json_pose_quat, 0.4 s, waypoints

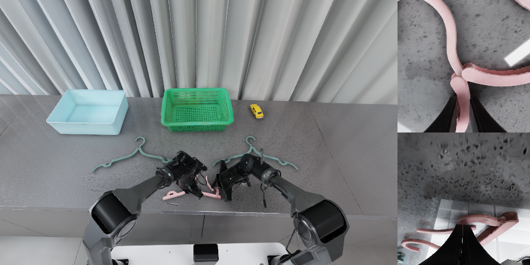R 281 -69 23, 2 50 -87, -100 -6 -6, 0. L 273 47 13, -1 2 -100, -68 -73 -1, 11. Camera -47 16 788, 63 -3 -78, -2 -100 2
{"right": {"position": [0.281, -0.069, 0.023], "rotation": [0.197, -0.709, 0.655, 0.170], "gripper": 0.000}, "left": {"position": [0.273, 0.047, 0.013], "rotation": [0.009, -0.931, 0.365, 0.007], "gripper": 0.011}}

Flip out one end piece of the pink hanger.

{"right": {"position": [0.281, -0.084, 0.028], "rotation": [0.164, -0.717, 0.655, 0.174]}, "left": {"position": [0.272, 0.046, 0.013], "rotation": [0.006, -0.929, 0.370, 0.005], "gripper": 0.000}}
